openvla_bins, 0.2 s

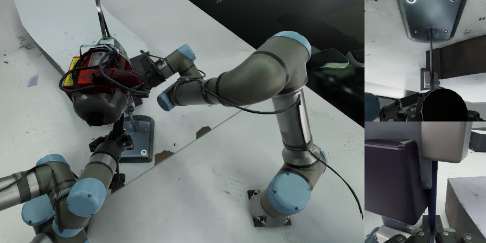R -232 -112 930, -84 52 14, -38 -76 52, 9. L -225 45 770, -4 -41 91, -100 5 -2, 38. Camera 925, -1 -55 -84

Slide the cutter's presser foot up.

128 128 128 129 129 128 83 128 128 128 128 128 128 82
